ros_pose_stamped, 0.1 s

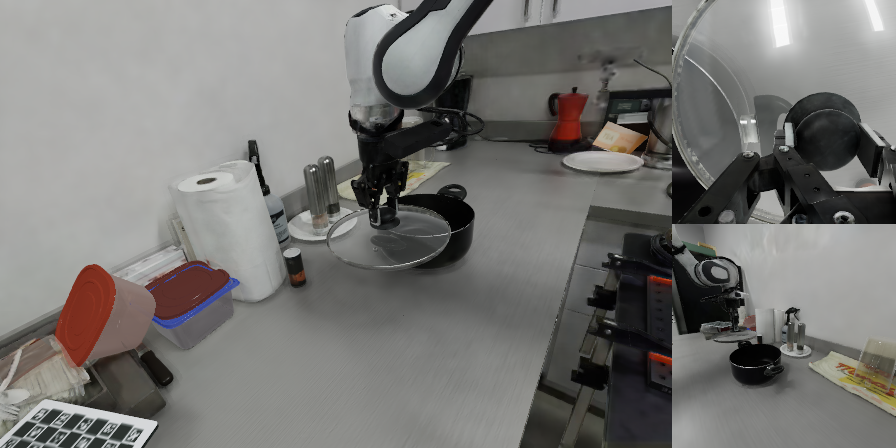R 574 107 193, -1 -1 -100, 19 98 -1, 47. Camera 255 597 481, 60 -66 -45, -77 -62 -13
pose: {position: {x: 0.5737, y: 0.1069, z: 0.1934}, orientation: {x: -0.093, y: -0.996, z: 0.006, w: 0.004}}
gripper: {position: 0.0471}

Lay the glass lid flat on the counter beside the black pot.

pose: {position: {x: 0.5735, y: 0.1465, z: 0.1974}, orientation: {x: -0.094, y: -0.996, z: 0.001, w: -0.003}}
gripper: {position: 0.0077}
